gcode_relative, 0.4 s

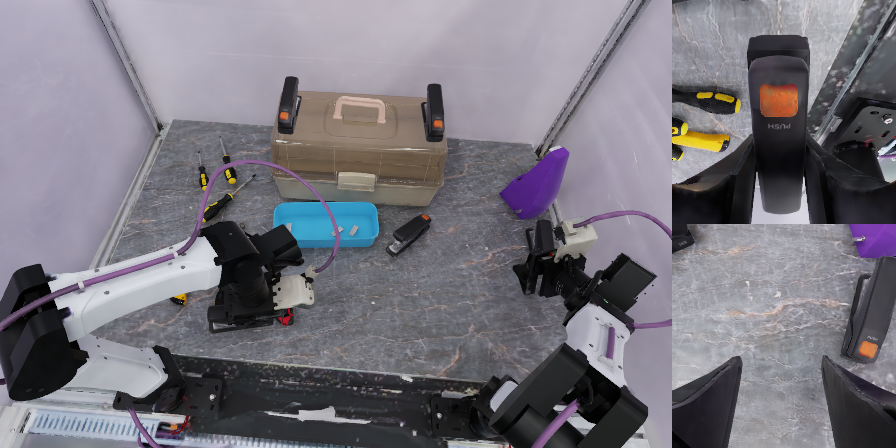R 287 -404 133, 87 24 -44, 28 -96 3, 60. L 140 171 116, 2 -1 -100, -97 -22 -1, 29. Camera -127 -19 854, 55 3 -83, 7 -100 1

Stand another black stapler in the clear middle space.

T1 G91 G1 X-20.2 Y33.4 Z-0.4 A0.2 B-0.1 C6.1 S60.0
T2 G91 G1 X19.5 Y-40.0 Z18.6 A0.2 B0.0 C-11.3 S0.0
